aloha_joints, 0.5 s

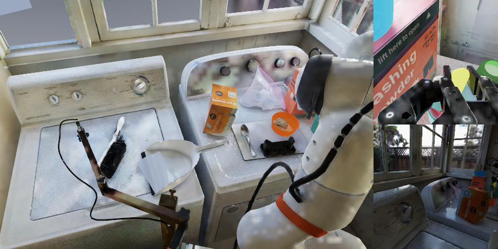R joints -4 18 -16 -116 -118 159 -43, 664 -267 177, 61 -61 -51, -71 -70 -1, 23. Camera -222 207 869, 67 11 -73, 17 -98 2
[-0.077, 0.322, -0.284, -2.027, -2.053, 2.767, -0.750, 0.28]

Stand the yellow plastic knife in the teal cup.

[-0.085, 0.369, -0.272, -1.987, -2.136, 2.742, -0.669, 0.48]
